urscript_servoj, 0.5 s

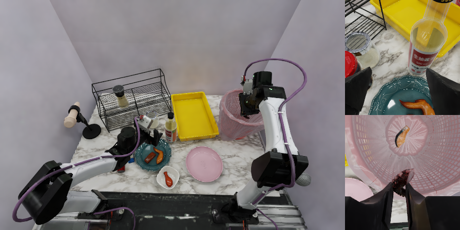R joints -8 98 108 -65 0 -13, 395 -365 258, 55 -7 -83, 5 -99 12, 20. L joints -33 77 32 34 -1 0, 348 83 165, 83 -52 -19, -53 -85 0, 87. Camera -104 -24 846, 63 1 -78, 2 -100 0
servoj([-0.1393, 1.7161, 1.8875, -1.1392, -0.0025, -0.2205]) # right
rq_move(197) # right
servoj([-0.5840, 1.3513, 0.5642, 0.6020, -0.0194, -0.0046]) # left
rq_move(3) # left

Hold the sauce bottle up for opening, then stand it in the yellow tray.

servoj([-0.1921, 1.7527, 1.9613, -1.0590, -0.0038, -0.0670]) # right
rq_move(255) # right
servoj([-0.6509, 1.4501, 0.4809, 0.8309, -0.0152, -0.0061]) # left
rq_move(1) # left
